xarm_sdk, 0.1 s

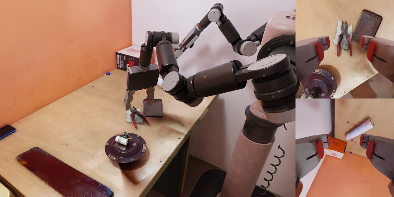R 632 -303 197, 60 -3 -80, -20 96 -19, 105. L 571 197 102, 27 -19 -94, -61 -79 -1, 106. Camera 9 976 752, 46 -71 -54, -84 -55 1
right.set_servo_cartesian([631.9, -302.6, 196.7, -166.8, 34.5, -160.7])
right.set_gripper_position(845)
left.set_servo_cartesian([570.5, 196.5, 102.0, -179.4, -19.4, -37.6])
left.set_gripper_position(850)

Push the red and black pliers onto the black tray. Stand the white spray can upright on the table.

right.set_servo_cartesian([635.8, -279.8, 172.5, -169.1, 36.7, -165.9])
right.set_gripper_position(840)
left.set_servo_cartesian([576.3, 187.8, 90.4, -179.5, -19.7, -37.6])
